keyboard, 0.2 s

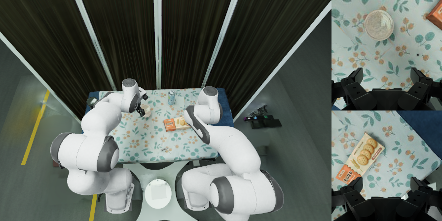R 222 1000 472, -1 100 0, 76 1 -65, 85. L -178 1056 560, 0 100 0, 76 0 -65, 85. Camera 1238, 2 88 48, 100 -2 0

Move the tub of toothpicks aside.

R> f7 w3 q5 L> d7 f19 w10 q5
